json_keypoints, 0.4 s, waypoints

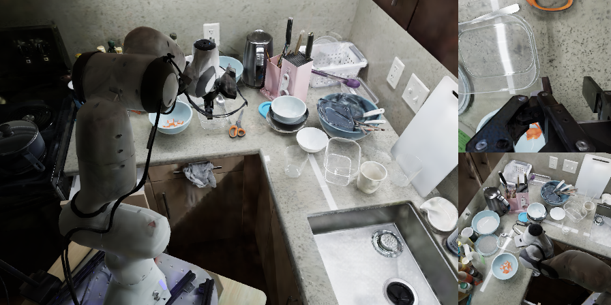R 648 42 149, 20 6 -98, -91 -36 -21, 40. Camera -285 -382 1015, 64 24 -73, 35 -94 0
{"arm": {"points": [624.5, 34.5, 266.7, 675.3, 52.9, 155.5, 620.7, 31.2, 143.1]}}

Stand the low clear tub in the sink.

{"arm": {"points": [662.1, 18.7, 260.6, 709.5, 48.1, 150.2, 659.9, 17.7, 137.0]}}
